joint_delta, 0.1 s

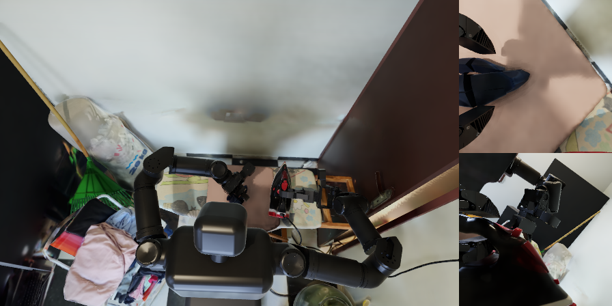R joints 65 -80 -52 -111 -94 35 67, 316 -262 166, 10 99 -10, 59 -14 -80, 28. L joints 79 163 74 -105 151 37 59, 358 -70 39, 18 -16 -97, -67 -74 0, 82. Camera -135 -25 1252, 52 1 -86, 4 -100 1

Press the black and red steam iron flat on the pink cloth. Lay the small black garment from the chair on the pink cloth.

R512426526523383553445472 L469478518475542513520513
